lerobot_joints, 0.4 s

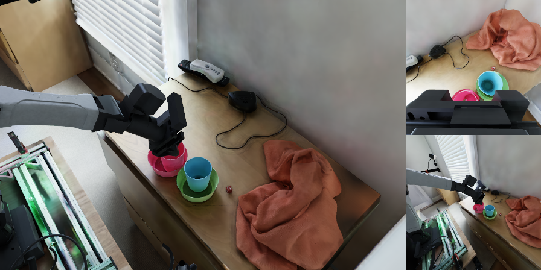R joints -4 107 77 -15 7 17, 481 -44 124, 69 -18 -70, -36 -92 -12, 31. Camera 236 -585 881, 34 55 -76, 85 -53 0
{"j1.pos": -4.3, "j2.pos": 107.4, "j3.pos": 76.8, "j4.pos": -14.5, "j5.pos": 7.1, "j6.pos": 17.0, "grip.pos": 42}

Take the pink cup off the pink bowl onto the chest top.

{"j1.pos": -4.3, "j2.pos": 107.4, "j3.pos": 76.6, "j4.pos": -15.2, "j5.pos": 7.2, "j6.pos": 17.1, "grip.pos": 43}
